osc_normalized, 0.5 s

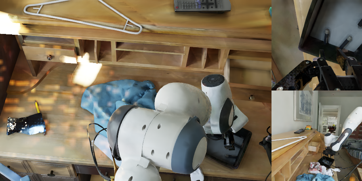R 489 -202 94, -9 -36 -93, 98 12 -14, 25. Camera -188 -26 1352, 54 14 -83, 26 -97 0

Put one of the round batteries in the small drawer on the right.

[-0.024, -0.028, -0.108, 0.049, -0.038, -0.062, 0.42]
